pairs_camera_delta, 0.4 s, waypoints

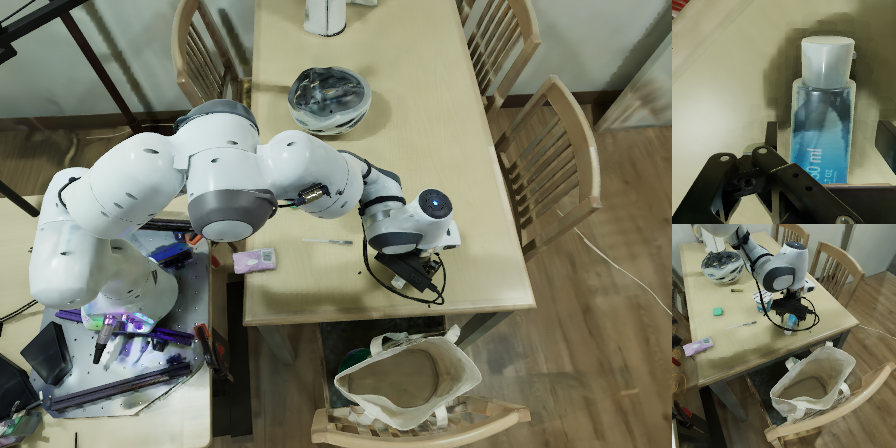R 192 111 1168, -1 44 90, -79 -55 27, 72. Camera 1111, 0 -45 -89

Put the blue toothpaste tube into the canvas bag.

position x=+4 y=+2 z=+4 rotation rx=-0.3 ry=+0.2 rz=-0.2 grip=-4
